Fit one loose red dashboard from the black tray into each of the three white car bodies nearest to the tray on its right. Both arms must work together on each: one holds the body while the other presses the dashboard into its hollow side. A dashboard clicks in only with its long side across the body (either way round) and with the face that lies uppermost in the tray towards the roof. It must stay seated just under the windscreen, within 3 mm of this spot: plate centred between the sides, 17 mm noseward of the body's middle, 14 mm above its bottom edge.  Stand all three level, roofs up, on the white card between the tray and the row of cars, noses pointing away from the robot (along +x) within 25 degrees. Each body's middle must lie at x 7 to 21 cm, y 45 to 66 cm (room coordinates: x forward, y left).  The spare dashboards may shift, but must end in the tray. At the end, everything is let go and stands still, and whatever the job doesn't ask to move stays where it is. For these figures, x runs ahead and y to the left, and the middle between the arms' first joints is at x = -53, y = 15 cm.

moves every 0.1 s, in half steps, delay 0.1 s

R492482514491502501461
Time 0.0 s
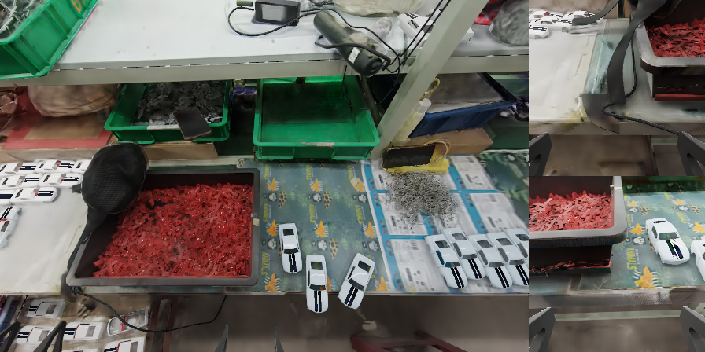C559 R488641241499536593600503499099e498653127 L372640243497535594600502502099e362653126

R487468527481504499461 L494502498
R472426554480504501474 L494502498
R458414563473504502494 L496500499
R458420574476504501500
R459438576476504501500
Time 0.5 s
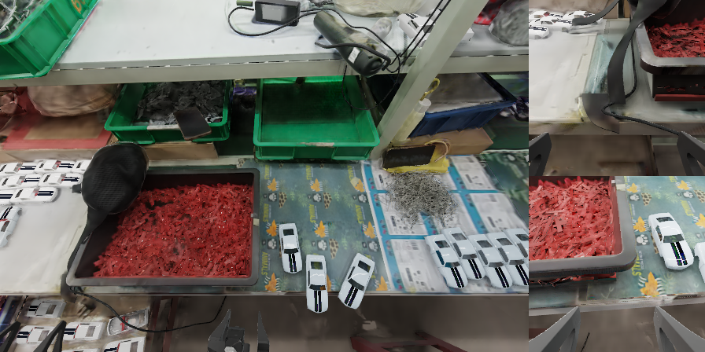C559 R484630250503556583600503494058e493652148 L372640243497535594600502502099e362653126

R465474572470504499500
R465486572474502501500e489452605
R476496555480502501500e500462575
R482506555482502497500
R482512562477504498500
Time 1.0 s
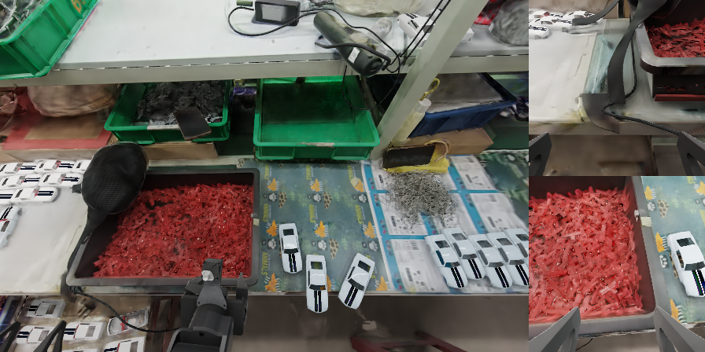C559 R476621266504570571600504491058e488642175 L372640243497535594600502502099e362653126

R479516558478502500500
R473514563483500500500
R480528563481502499500
R480532561479504498500e498454553
R485520537486502499500e507466537
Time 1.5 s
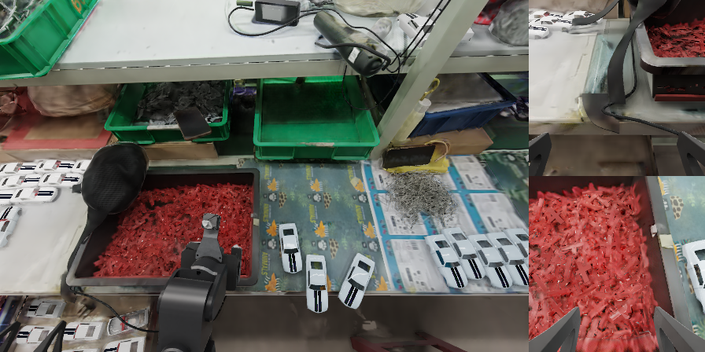C559 R472624280505580560599503488058e485632188 L372640243497535594600502502099e362653126

R490518531491498496500
R498520532490502498500
R496524531487502499500
R498512527492502499500
R493512519493502502500
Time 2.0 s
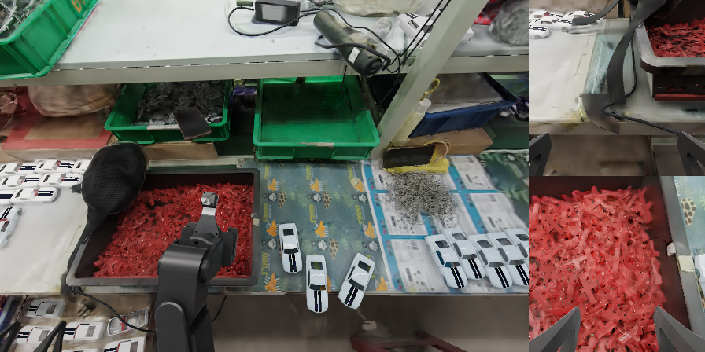C559 R469627289507583555599500487058e484625196 L372640243497535594600502502099e362653126

R490514513493500502500e510478517
R490510513493500502500e514478518
R503506514494500493500
R516508515495502496500
R512510513494502498500
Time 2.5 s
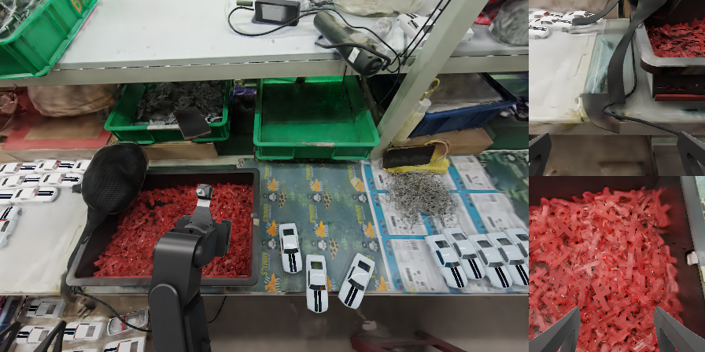C559 R465628292505585552599502488058e484621199 L372640243497535594600502502099e362653126

R510510506494502498500
R509504504
R508504501
R508502501
R508502501
R508502501
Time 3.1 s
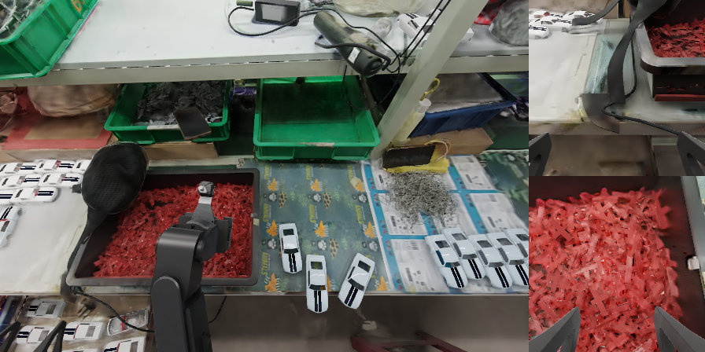C559 R466629294505586551599501488058e484620201 L372640243497535594600502502099e362653126

R508502501
R509502499
R506500500
hold
hold
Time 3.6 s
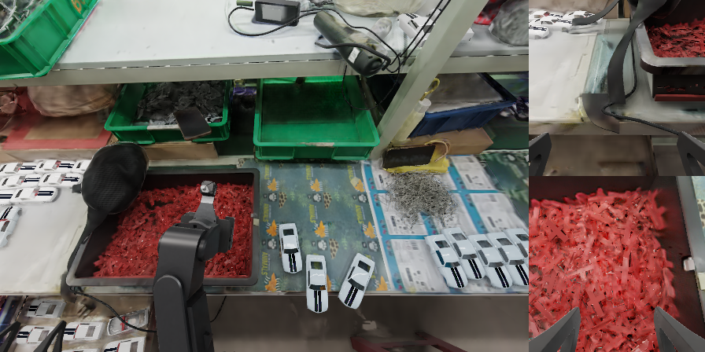C559 R467630294506586550599500487058e485619201 L372640243497535594600502502099e362653126

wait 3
R494512498500490500500
R491522496500482500500
R492534493500474500500
R488548487498468499500
R491556484499466497500
